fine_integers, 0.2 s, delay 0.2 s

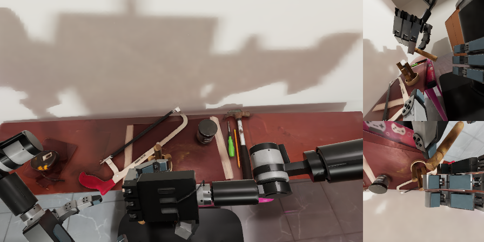R 334 85 155, 62 -9 -78, -45 -86 -25, 0, tips -113 -72 125, -103 -102 118, -53 -84 100, -32 -103 93. L 267 244 87, 67 -73 -14, -71 -69 15, 109, tips -110 45 143, -155 169 134, -129 188 131, -104 208 123. Base. Camera 220 57 734, 49 -5 -87, 0 -100 6
33356,8451,15501,-27713,8038,-10020,0,-11333,-7193,12480,-10275,-10217,11811,-5257,-8427,10023,-3163,-10280,9327,26673,24362,8731,18850,-6578,15279,10934,-11022,4491,14274,-15532,16850,13431,-12899,18816,13113,-10366,20824,12335,0,0,0

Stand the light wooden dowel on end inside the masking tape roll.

34344,9730,13641,-26533,4036,-16058,0,-11378,-7216,12451,-10319,-10272,11836,-5214,-8362,9964,-3137,-10238,9289,26664,24373,8730,18847,-6554,15275,10884,-10963,4507,14271,-15590,16919,13433,-12950,18877,13081,-10405,20874,12309,-5,1,4
